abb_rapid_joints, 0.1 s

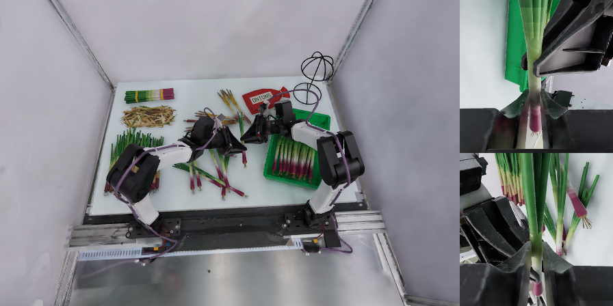R joints 15 100 57 -4 -54 45, 319 -61 129, 17 89 -43, -1 -43 -90, 13. L joints -37 100 52 17 34 -66, 275 -50 129, 24 -87 -43, 2 -44 90, 13. Camera -169 13 963, 45 -1 -89, -5 -100 -1
T_ROB_R: MoveAbsJ [15.0,100.0,57.2,-4.3,-53.9,45.0], vmax, fine, tool0;
T_ROB_R: g_MoveTo 13.0;
T_ROB_L: MoveAbsJ [-36.9,99.7,51.6,16.6,34.0,-65.8], vmax, fine, tool0;
T_ROB_L: g_MoveTo 12.9;

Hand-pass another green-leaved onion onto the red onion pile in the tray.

T_ROB_R: g_MoveTo 10.9;
T_ROB_L: g_MoveTo 34.5;
